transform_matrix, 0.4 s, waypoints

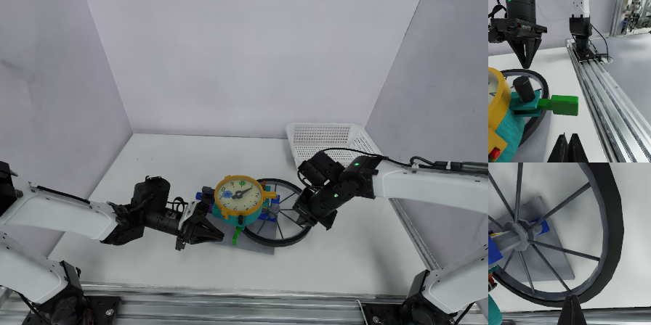R 211 -152 118, 18 30 -93, -49 -80 -36, 0. L 137 68 149, -14 -96 -26, -98 17 -7, 0. Camera -174 11 666, 75 0 -66, 2 -100 2
right matrix: 0.852 -0.490 0.184 0.211 -0.523 -0.796 0.305 -0.152 -0.003 -0.356 -0.935 0.118; gripper: 0.000
left matrix: -0.109 -0.984 -0.144 0.137 -0.241 0.167 -0.956 0.068 0.964 -0.069 -0.255 0.149; gripper: 0.000

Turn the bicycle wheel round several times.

right matrix: 0.852 -0.488 0.189 0.207 -0.523 -0.792 0.315 -0.152 -0.003 -0.367 -0.930 0.115
left matrix: -0.108 -0.984 -0.144 0.137 -0.241 0.166 -0.956 0.068 0.965 -0.069 -0.255 0.149
